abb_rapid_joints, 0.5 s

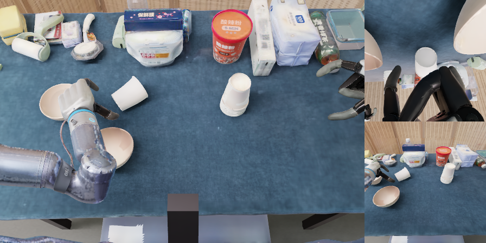R joints 24 -54 -1 -87 -98 67 55, 348 -304 194, 0 97 -24, 100 0 1, 94, tips -34 65 140, -33 153 136, -35 79 81, -47 80 67, -56 85 47. L joints -41 -110 -25 -97 22 101 41, 413 210 67, 51 -58 -63, 79 60 9, 89, tips 29 70 136, 39 152 135, 33 87 75, 49 84 63, 61 85 46. Camera -1 0 701, 49 1 -87, 0 -100 -1
T_ROB_R: MoveAbsJ [23.7,-54.4,-0.8,-87.4,-97.8,66.7,55.2], vmax, fine, tool0;
T_ROB_R: g_MoveTo 93.8;
T_ROB_R: Set_thumb [-33.7,65.2,140.5];
T_ROB_R: Set_index [-32.8,153.1,135.8];
T_ROB_R: Set_middle [-34.6,78.6,80.8];
T_ROB_R: Set_ring [-46.7,80.4,67.3];
T_ROB_R: Set_little [-55.8,84.9,46.9];
T_ROB_L: MoveAbsJ [-40.7,-109.8,-25.1,-97.1,22.0,101.1,41.1], vmax, fine, tool0;
T_ROB_L: g_MoveTo 89.0;
T_ROB_L: Set_thumb [29.0,70.0,135.9];
T_ROB_L: Set_index [39.2,151.7,134.9];
T_ROB_L: Set_middle [33.0,86.5,75.3];
T_ROB_L: Set_ring [49.1,84.4,62.9];
T_ROB_L: Set_little [60.8,85.1,46.1];

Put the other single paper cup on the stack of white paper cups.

T_ROB_R: MoveAbsJ [23.7,-54.3,-0.9,-87.4,-97.9,66.5,55.2], vmax, fine, tool0;
T_ROB_R: g_MoveTo 98.7;
T_ROB_R: Set_thumb [-33.7,65.4,140.4];
T_ROB_R: Set_index [-32.9,152.9,135.8];
T_ROB_L: MoveAbsJ [-41.9,-111.4,-25.6,-93.7,21.5,99.6,40.6], vmax, fine, tool0;
T_ROB_L: g_MoveTo 86.5;
T_ROB_L: Set_thumb [29.0,69.8,136.0];
T_ROB_L: Set_index [39.1,151.9,134.9];
